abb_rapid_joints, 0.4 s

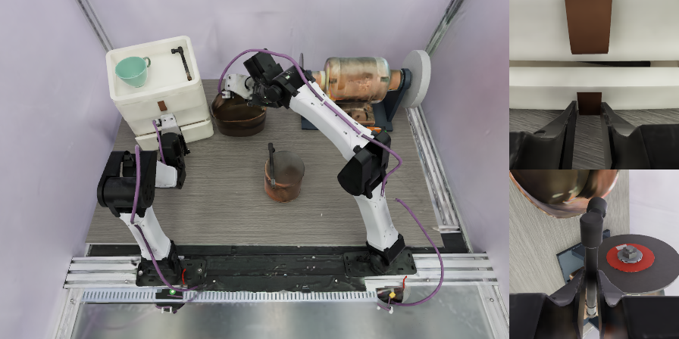R joints 40 125 133 -58 16 -49, 457 -18 234, 65 18 -74, 76 -19 62, 11. L joints -3 106 35 52 -16 -5, 448 320 49, 93 22 -31, 23 -97 0, 21. Camera -175 30 909, 49 2 -87, -4 -100 -4
T_ROB_R: MoveAbsJ [39.9,124.8,133.1,-58.4,16.1,-48.7], vmax, fine, tool0;
T_ROB_R: g_MoveTo 10.9;
T_ROB_L: MoveAbsJ [-3.4,106.1,35.5,52.1,-16.3,-4.7], vmax, fine, tool0;
T_ROB_L: g_MoveTo 20.6;

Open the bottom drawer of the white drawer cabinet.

T_ROB_R: MoveAbsJ [38.9,121.7,134.2,-53.5,-2.9,-35.7], vmax, fine, tool0;
T_ROB_R: g_MoveTo 0.0;
T_ROB_L: MoveAbsJ [-7.3,95.5,22.9,49.2,-20.0,-7.1], vmax, fine, tool0;
T_ROB_L: g_MoveTo 0.0;
